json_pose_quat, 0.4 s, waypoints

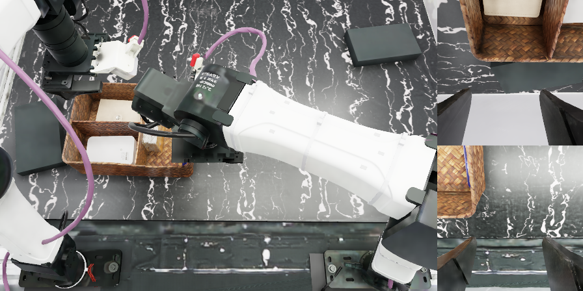R 198 25 140, 32 1 -95, 1 -100 0, 66. L 348 296 152, 1 1 -100, -100 0 -1, 66. Camera -4 -1 700, 36 1 -93, 0 -100 -1
{"right": {"position": [0.198, 0.025, 0.140], "rotation": [0.002, -0.986, -0.004, -0.164], "gripper": 0.066}, "left": {"position": [0.348, 0.296, 0.152], "rotation": [0.006, -0.706, 0.708, -0.002], "gripper": 0.066}}

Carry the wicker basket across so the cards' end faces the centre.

{"right": {"position": [0.193, 0.023, 0.151], "rotation": [0.011, -0.985, 0.004, -0.172]}, "left": {"position": [0.340, 0.297, 0.157], "rotation": [0.010, -0.706, 0.708, -0.003]}}
